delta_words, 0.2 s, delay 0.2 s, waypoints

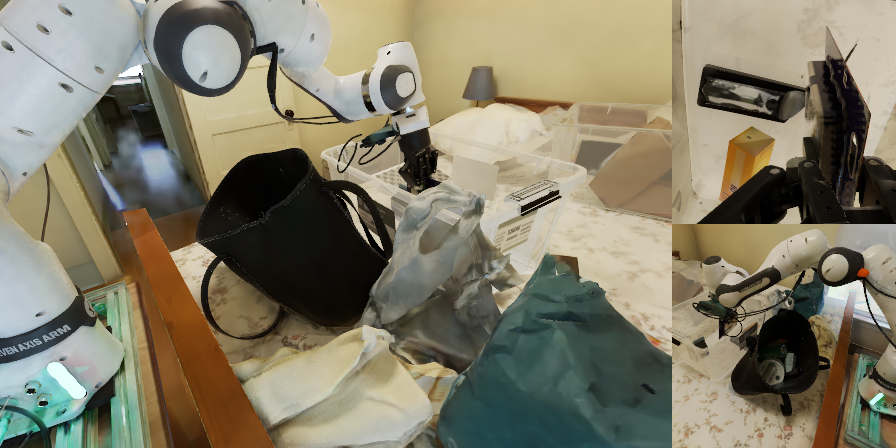R 213 361 799, 26 96 -8, 73 -14 67, 23. Camera 544, -2 49 87, 100 5 0

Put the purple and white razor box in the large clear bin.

R right 32 down 71 away 31 tipright 3 close 23
